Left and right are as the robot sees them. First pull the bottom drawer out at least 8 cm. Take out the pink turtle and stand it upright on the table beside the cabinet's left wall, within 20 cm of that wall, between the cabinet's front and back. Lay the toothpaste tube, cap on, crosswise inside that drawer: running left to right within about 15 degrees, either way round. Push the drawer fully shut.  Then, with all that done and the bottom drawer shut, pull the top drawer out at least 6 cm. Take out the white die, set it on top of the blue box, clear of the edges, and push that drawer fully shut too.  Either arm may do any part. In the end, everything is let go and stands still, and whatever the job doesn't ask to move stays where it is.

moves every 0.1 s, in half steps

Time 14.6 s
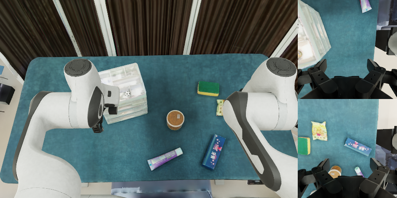C562 R576704339501600501498501400085e574620219 L449707340499600498501498400085e450619224

R474514508502490501460
R448528515504482501460
R424542522506472502460
R436540518506478502461
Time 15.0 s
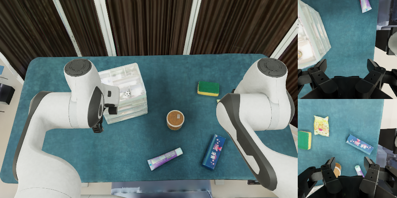C562 R570706341501600503505503400056e575619221 L449707340499600498501498400085e450619224

R433546515506476502471
R431548516508474503481
R422554517509468503491
R438544512508476503500
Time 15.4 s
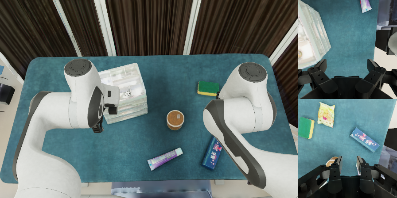C562 R560711344500600506518506402032e577618225 L449707340499600498501498400085e450619224

R437548511506474502500
R434548513508472503500
R424554516508468503500
R416558515509466503500
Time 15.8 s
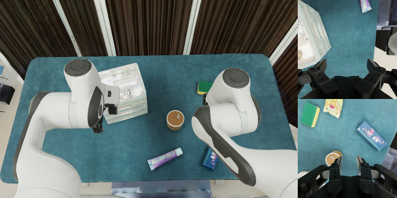C562 R550717346499599510531510405032e577616230 L449707340499600498501498400085e450619224

R414562514510464501500
R419560514508464501500
R419560514508464501500
R419560514510464501500
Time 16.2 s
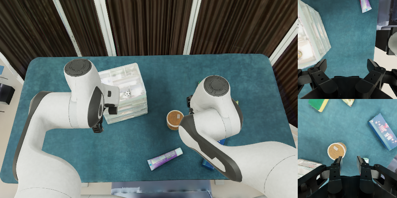C562 R538724349498599515547514413032e576613238 L449707340499600498501498400085e450619224

R425558514511466500500
R426560512511464500500
R425560514511462498500
R434556513510466497500
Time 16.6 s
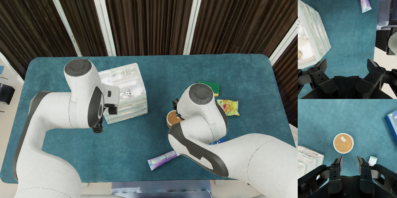C562 R526731351494598520561519423032e573612247 L449707340499600498501498400085e450619224

R433556515511464493500
R428558517513462494500
R434550519513466494500
R429552520513466494500
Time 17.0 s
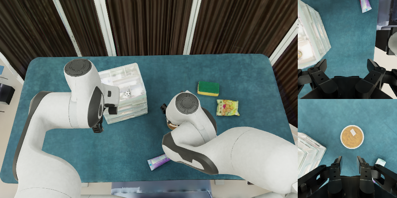C562 R516738352494597525574521437032e569612257 L449707340499600498501498400085e450619224

R426554523513466494500
R435548522510472495500
R431552522512470496500
R426556523512468496500
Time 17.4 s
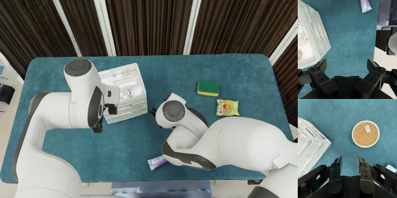C562 R507745354494595531585521453032e565613268 L449707340499600498501498400085e450619224

R436548520511474498500
R429554520510472497500
R424556522512468496500
R436546520509474499500
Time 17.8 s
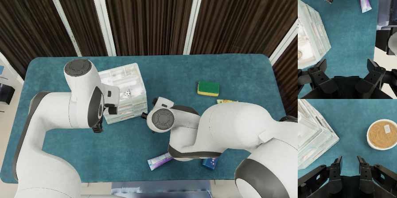C562 R498751356492593537593520469032e562616280 L449707340499600498501498400085e450619224

R431552520511472498500
R427556521515468495500
R439546517512476496500
R434552519513474494500
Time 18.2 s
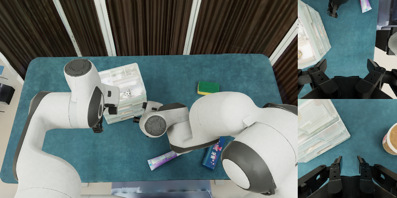C562 R489757357488590541597520485032e558621290 L449707340499600498501498400085e450619224

R432556525517470489500
R449544524514476490500
R443550524517474489500
R442552526519472488500
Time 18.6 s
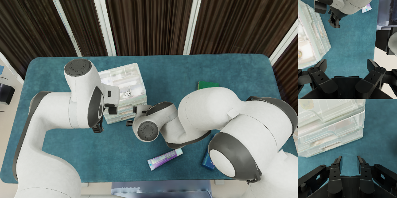C562 R481763359486588545599515501032e552626296 L449707340499600498501498400085e450619224

R453544524518478491500
R453544524516480491500
R457542525516480491500
R459538526517480489500
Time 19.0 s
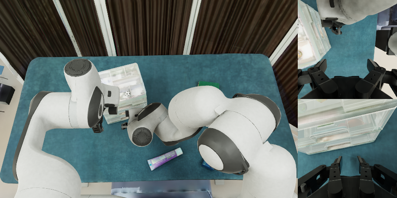C562 R474769361484585550599510514032e547631301 L449707340499600498501498400085e450619224

R465534521515484493500
R471528522513486494500
R477524522513490494500
R481520523511492493500
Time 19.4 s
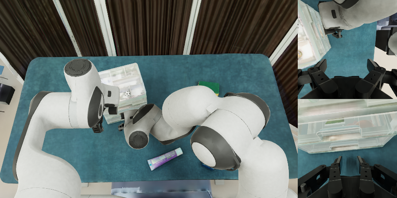C562 R470772363484583554597505522032e544634304 L449707340499600498501498400085e450619224

R484518522510492495500
R484518520510490495500
R486518521510490495500
R487518519510490495500
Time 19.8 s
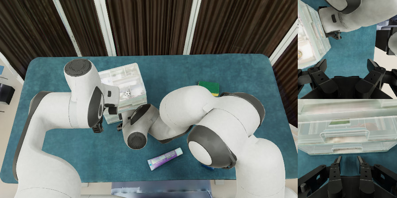C562 R468774365483581556596503526032e543636305 L449707340499600498501498400085e450619224

R491514514508494496500
R494512511506496496500
R497508509
R497506508
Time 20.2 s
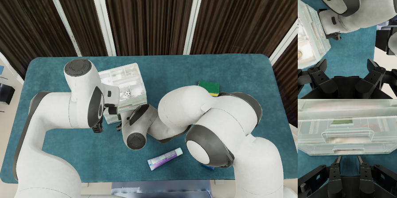C562 R467775366482581556596502528032e542638306 L449707340499600498501498400085e450619224

R499504508
R500504506
R501504504
R499504504
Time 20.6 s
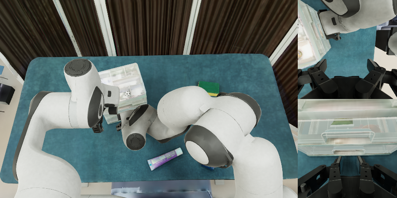C562 R467775367483580557596500528032e541638306 L449707340499600498501498400085e450619224

hold
hold
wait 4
R497502514
R493504527
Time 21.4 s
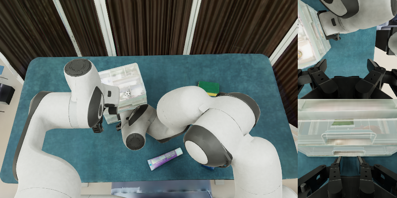C562 R467775368483580558596499529032e541638306 L449707340499600498501498400085e450619224

R493506525
R493506519
R495508507497500501508
R497506501497500501508
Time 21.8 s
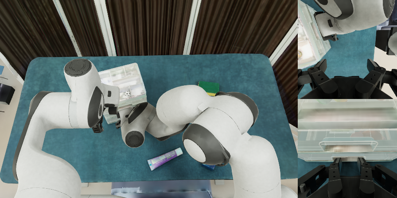C562 R466776371483579559596499529037e540640307 L449707340499600498501498400085e450619224

R497504501497500501511
R499504502497502501506
R499504502497502501511
R499502502497502501507
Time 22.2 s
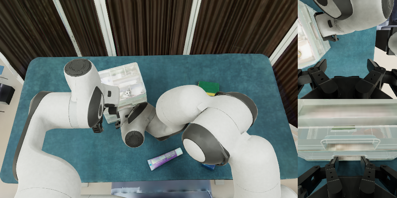C562 R466776371483579559596499529051e540640307 L449707340499600498501498400085e450619224

R499502502497502501514
R499502502497500501509
R500502500497500501507
R500500500497500501507
R503498491497500501507
R507498479497500501507
R516496455497500501507
R525494430497500501507
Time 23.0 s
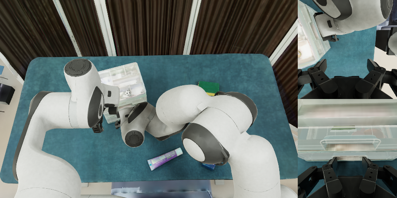C562 R466776370483579558596499529055e540640307 L449707340499600498501498400085e450619224

R532494403497500501507
R538492386499502502507
R536492398500502500507
R534492404502502501507
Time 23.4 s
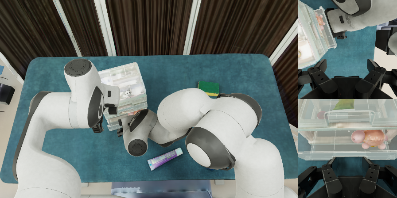C562 R469776359483581556596500529055e541636304 L449707340499600498501498400085e450619224

R530492415504502501507
R527492423504502501507
R525492430504502501507
R519492445504502501507
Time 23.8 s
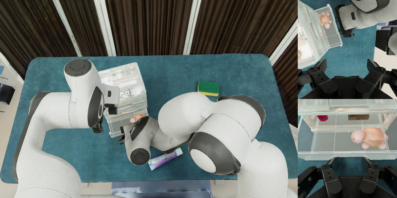C562 R472776351483581556596500529055e542633301 L449707340499600498501498400085e450619224

R517492453506502502507
R515492459506502502507
R514494460506502502507
R514494460506502502507
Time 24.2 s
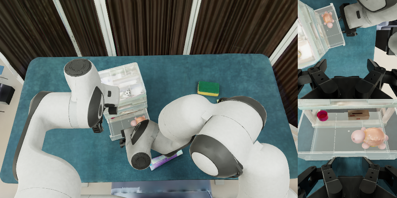C562 R473777347483581556596500529055e542632299 L449707340499600498501498400085e450619224

R512494460506502502507
R512494460506500502507
R512494466506500502507
R510494472506500502507
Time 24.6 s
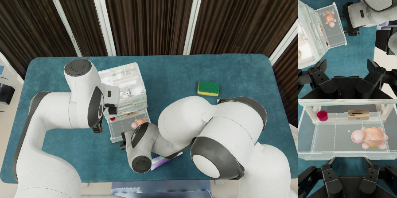C562 R473777345483581556596500529055e542631298 L449707340499600498501498400085e450619224

R509492475506500502507
R507492479506500502507
R507492479506500502507
R507492479506500502507
